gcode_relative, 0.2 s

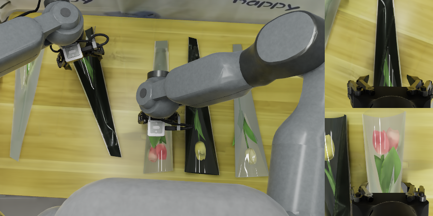R 330 -9 12, 1 -1 -100, -3 100 -1, 75. L 484 220 83, 0 0 -100, -35 94 0, 89. Camera 107 -29 1122, 24 1 -97, 5 -100 0

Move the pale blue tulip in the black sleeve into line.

T1 G91 G1 X1.1 Y0.3 Z0.2 A0.0 B0.0 C0.0 S72.9
T2 G91 G1 X0.0 Y0.0 Z0.0 A0.0 B0.0 C0.0 S89.4
